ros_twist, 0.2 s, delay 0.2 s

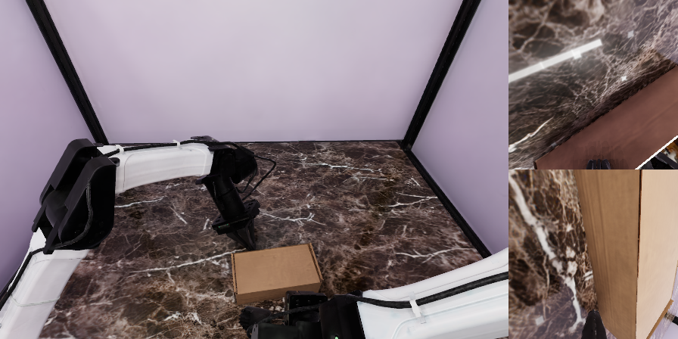R 130 -73 38, 68 9 -73, 73 -6 68, 0. L 265 15 46, -42 -41 -81, -10 -86 49, 0. Camera -87 1 580, 76 0 -65, 0 -100 -1

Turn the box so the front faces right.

right_twist: {linear: {x: 0.011, y: -0.031, z: -0.002}, angular: {x: 0.04, y: 0.00, z: -0.08}}
right_gripper: {position: 0.001}
left_twist: {linear: {x: -0.002, y: 0.000, z: 0.002}, angular: {x: 0.00, y: 0.00, z: 0.00}}
left_gripper: {position: 0.000}
